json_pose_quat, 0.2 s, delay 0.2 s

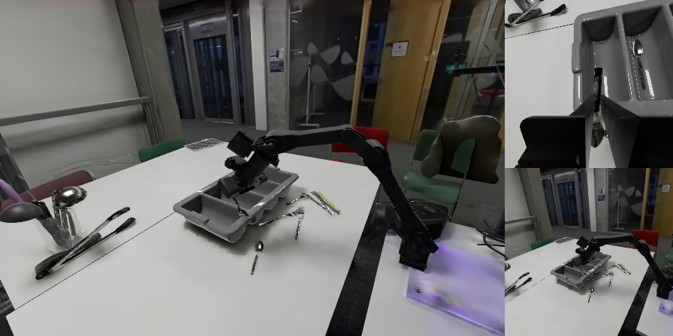R 518 191 209, 59 11 -80, -5 -98 -17, 6. Camera 75 676 593, 55 -73 -40, -82 -58 -5
{"arm": {"position": [0.518, 0.191, 0.209], "rotation": [0.074, -0.948, 0.051, -0.306], "gripper": 0.006}}

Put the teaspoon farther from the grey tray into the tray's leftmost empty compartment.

{"arm": {"position": [0.601, 0.179, 0.202], "rotation": [0.002, -0.914, -0.030, -0.404], "gripper": 0.000}}
